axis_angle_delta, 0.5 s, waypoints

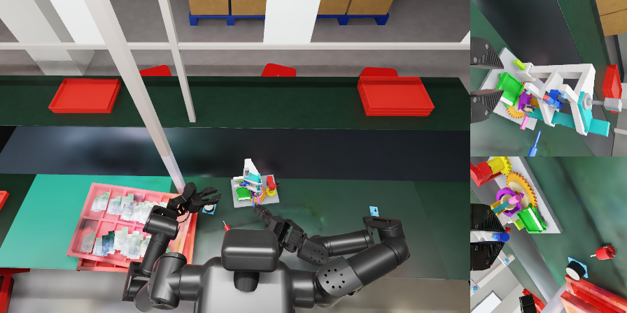R 359 -53 164, 71 50 -50, -14 79 59, 12. L 422 138 172, 54 -65 -54, -77 -64 0, 28. Camera -89 12 1319, 53 3 -85, 3 -100 -2

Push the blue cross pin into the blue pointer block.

right position: 2.7 1.8 1.7; rotation: 1.00 -0.02 -0.05 5.1; gripper: 0.0
left position: 0.0 0.0 0.0; gripper: 2.9
